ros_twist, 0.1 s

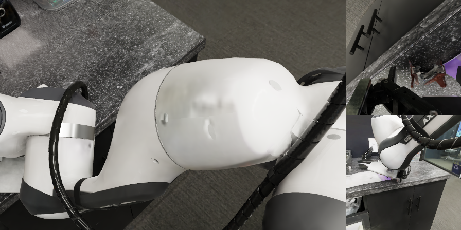R 778 225 14, 32 -23 -92, 67 74 5, 85. Camera 296 317 777, 38 -37 -85, -69 -73 0

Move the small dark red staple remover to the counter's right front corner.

twist: {linear: {x: 0.000, y: 0.000, z: 0.000}, angular: {x: 0.00, y: 0.00, z: 0.00}}
gripper: {position: 0.044}
